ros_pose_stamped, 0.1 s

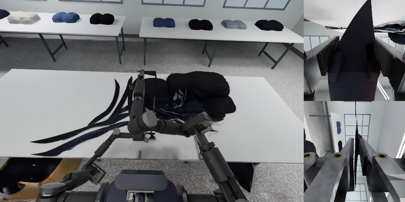R 551 29 761, 100 -3 0, 0 1 100, 8. L 542 -66 73, 9 -98 -19, 100 10 -1, 48. Camera -53 -17 1211, 67 -1 -74, 1 -100 3
right_pose: {position: {x: 0.5507, y: 0.0286, z: 0.7613}, orientation: {x: 0.505, y: 0.497, z: 0.490, w: 0.508}}
right_gripper: {position: 0.0085}
left_pose: {position: {x: 0.5422, y: -0.0664, z: 0.0728}, orientation: {x: 0.516, y: 0.574, z: -0.430, w: 0.469}}
left_gripper: {position: 0.0478}

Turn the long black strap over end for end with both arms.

right_pose: {position: {x: 0.5511, y: 0.0233, z: 0.7618}, orientation: {x: 0.504, y: 0.499, z: 0.489, w: 0.508}}
right_gripper: {position: 0.0021}
left_pose: {position: {x: 0.5417, y: -0.0613, z: 0.0737}, orientation: {x: 0.519, y: 0.578, z: -0.426, w: 0.464}}
left_gripper: {position: 0.0434}
